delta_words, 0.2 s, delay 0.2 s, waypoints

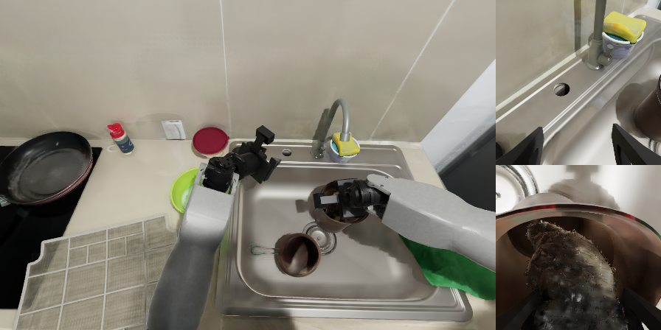R 303 684 353, 8 92 38, -9 -37 92, 66. L 73 567 434, 65 46 60, 68 0 -73, 55. Base. Head 0 54. Camera 712, 1 81 58, 100 -1 0

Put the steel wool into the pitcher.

R up 2 tipaway 0 open 13 L right 0 tipaway 0 open 1 B500500500 E500499
